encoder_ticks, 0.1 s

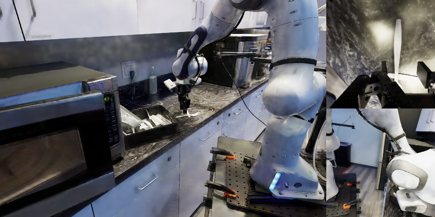R joints -37 17 -5 -130 -1 147 107, 400 -362 43, 0 0 -100, 50 -86 0, 49. Camera 232 618 497, 26 -87 -41, -96 -28 -1
1626,2241,1990,571,2042,3719,3268,49

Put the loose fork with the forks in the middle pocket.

1618,2256,1993,575,2050,3730,3250,49
